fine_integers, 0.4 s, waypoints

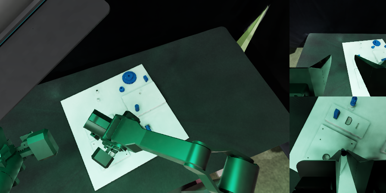R 334 46 56, 28 20 -94, 57 -82 0, 9. L 353 243 282, 75 -1 -66, 0 -100 1, 50. Camera 131 -8 757, 41 -14 -90, -36 -93 -2
33366,4587,5602,-28599,-8872,-5008,870,35262,24290,28220,28537,31,12968,5034

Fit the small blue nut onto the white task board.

33447,4451,5398,-28593,-8911,-5013,0,35261,24293,28228,28540,28,12962,5008
